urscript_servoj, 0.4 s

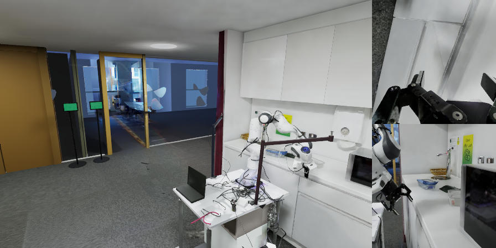R joints -13 0 -45 -145 58 140 -38, 328 -355 26, 54 14 -83, 76 35 55, 87. Camera -1462 -1264 862, 47 85 -22, 87 -49 0
servoj([-0.2238, -0.0022, -0.7778, -2.5350, 1.0121, 2.4396, -0.6619])
rq_move(0)

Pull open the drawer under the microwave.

servoj([-0.5234, 0.5367, -0.7208, -2.2599, 1.6588, 1.9156, -1.0126])
